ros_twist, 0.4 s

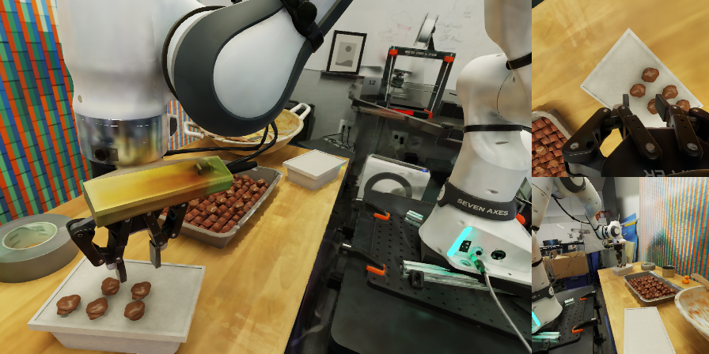R 453 448 116, 1 0 -100, 39 92 1, 38. Camera 194 665 417, 34 -83 -44, -90 -42 11

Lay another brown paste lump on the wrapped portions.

twist: {linear: {x: -0.001, y: -0.001, z: 0.000}, angular: {x: 0.00, y: 0.00, z: 0.00}}
gripper: {position: 0.038}
